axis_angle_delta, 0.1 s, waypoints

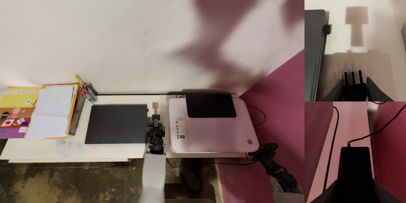R 584 -280 24, 85 1 -52, 0 -100 -1, 44. L 712 274 18, 72 -1 -69, -1 -100 0, 31. Camera 493 300 804, 43 -1 -90, -2 -100 0

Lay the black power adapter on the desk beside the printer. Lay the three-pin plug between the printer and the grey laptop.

right position: 0.0 -0.2 0.0; rotation: 0.30 -0.44 -0.85 0.9; gripper: 0.0
left position: -0.1 0.0 0.0; rotation: 0.39 0.35 -0.85 0.3; gripper: 0.0
